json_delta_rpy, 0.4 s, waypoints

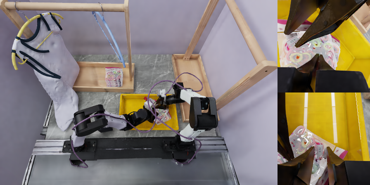R 251 -172 53, 0 90 -44, 100 -1 -1, 25. L 192 -173 55, 53 -78 -33, -67 -62 41, 2. Camera -123 -39 936, 47 -2 -88, -1 -100 1

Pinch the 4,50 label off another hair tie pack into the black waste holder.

{"right": {"position": {"x": -0.4, "y": -0.4, "z": 1.7}, "rotation": {"roll": 0.5, "pitch": -0.5, "yaw": 0.1}, "grip": 0.01}, "left": {"position": {"x": 0.1, "y": 0.2, "z": -0.3}, "rotation": {"roll": 0.1, "pitch": 0.0, "yaw": 0.0}, "grip": 0.02}}
